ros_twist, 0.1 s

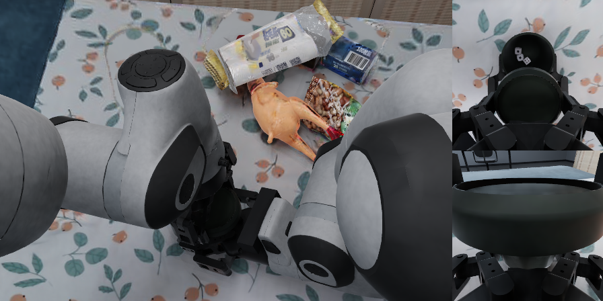R 407 3 27, 31 86 -40, 94 -34 -1, 69. L 396 -30 105, -7 -18 -98, 94 -35 0, 81. Camera 87 -67 886, 47 3 -88, 6 -100 0

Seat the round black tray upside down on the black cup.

right_twist: {linear: {x: 0.003, y: 0.000, z: -0.001}, angular: {x: 0.00, y: 0.00, z: 0.00}}
right_gripper: {position: 0.029}
left_twist: {linear: {x: 0.000, y: 0.000, z: 0.000}, angular: {x: 0.00, y: 0.00, z: 0.00}}
left_gripper: {position: 0.041}
